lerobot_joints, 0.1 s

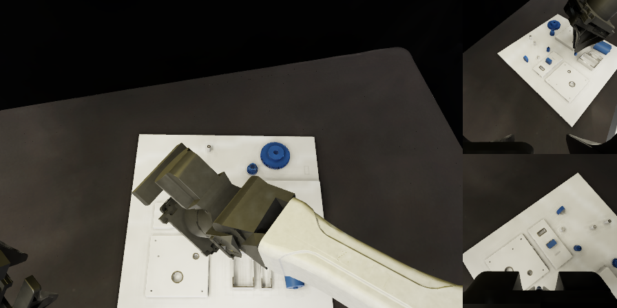R joints 38 103 84 -42 -1 0, 318 5 114, 37 30 -88, 62 -78 -1, 10. L joints 18 84 74 -66 45 71, 297 252 170, 37 -62 -69, -86 -52 1, 74. Camera 141 20 744, 44 -14 -89, -25 -97 3
{"right_j1.pos": 38.4, "right_j2.pos": 103.0, "right_j3.pos": 83.9, "right_j4.pos": -42.5, "right_j5.pos": -0.5, "right_j6.pos": 0.3, "right_grip.pos": 13, "left_j1.pos": 18.1, "left_j2.pos": 84.5, "left_j3.pos": 73.5, "left_j4.pos": -66.2, "left_j5.pos": 45.3, "left_j6.pos": 71.5, "left_grip.pos": 100}

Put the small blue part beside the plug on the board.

{"right_j1.pos": 41.2, "right_j2.pos": 104.9, "right_j3.pos": 83.8, "right_j4.pos": -41.6, "right_j5.pos": 0.3, "right_j6.pos": 0.0, "right_grip.pos": 0, "left_j1.pos": 18.1, "left_j2.pos": 84.6, "left_j3.pos": 73.5, "left_j4.pos": -66.2, "left_j5.pos": 45.5, "left_j6.pos": 71.5, "left_grip.pos": 100}
